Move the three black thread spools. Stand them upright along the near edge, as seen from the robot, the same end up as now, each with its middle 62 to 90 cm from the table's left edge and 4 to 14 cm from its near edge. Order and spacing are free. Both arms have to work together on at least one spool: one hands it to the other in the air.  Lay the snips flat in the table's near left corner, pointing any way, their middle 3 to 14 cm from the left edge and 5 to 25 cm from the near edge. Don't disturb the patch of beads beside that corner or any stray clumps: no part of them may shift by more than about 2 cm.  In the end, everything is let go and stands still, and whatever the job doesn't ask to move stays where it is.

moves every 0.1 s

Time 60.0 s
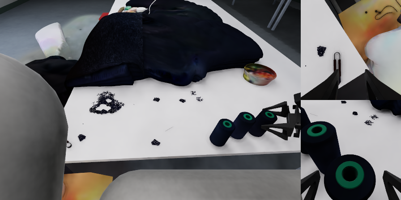C546 R606615338422544545550500587089e619533259 L410600311536591479450500414036e412513253

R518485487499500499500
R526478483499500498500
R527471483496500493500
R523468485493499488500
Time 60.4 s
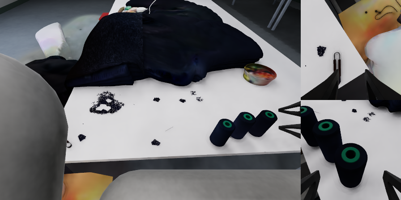C546 R616606332425550543550500587089e619525255 L410600311536591479450500414036e412513253

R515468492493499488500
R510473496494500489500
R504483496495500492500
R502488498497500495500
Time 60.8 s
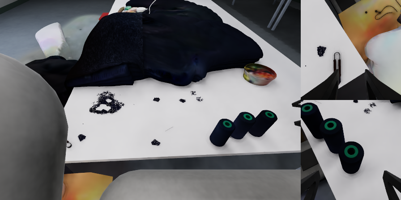C546 R620597330432563538549500587089e617514251 L410600311536591479450500414036e412513253

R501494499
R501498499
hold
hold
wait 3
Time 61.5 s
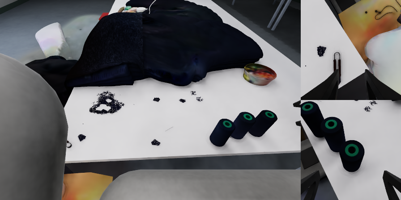C546 R620597329433564537549501587089e617513250 L410600311536591479450500414036e412513253

hold
hold
hold
hold
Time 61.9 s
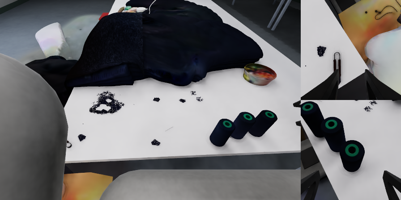C546 R620597329433564537549501587089e617513250 L410600311536591479450500414036e412513253

hold
hold
hold
hold
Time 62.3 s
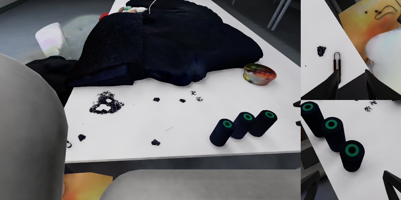C546 R620597329433564537549501587089e617513250 L410600311536591479450500414036e412513253

hold
hold
hold
hold
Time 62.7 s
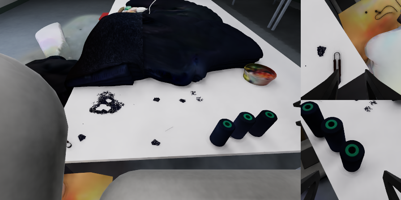C546 R620597329433564537549501587089e617513250 L410600311536591479450500414036e412513253

done
